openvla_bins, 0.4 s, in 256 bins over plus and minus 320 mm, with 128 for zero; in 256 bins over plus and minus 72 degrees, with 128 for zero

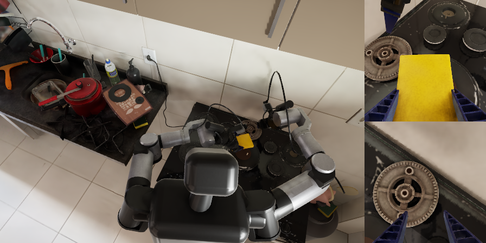R 459 23 1273, -10 9 99, 97 -20 12, 52. L 319 109 1205, 79 19 58, 20 82 -54, 72. Camera 1162, -1 -54 -84

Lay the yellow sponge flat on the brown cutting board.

128 128 128 128 128 128 127 83 86 140 127 105 96 168
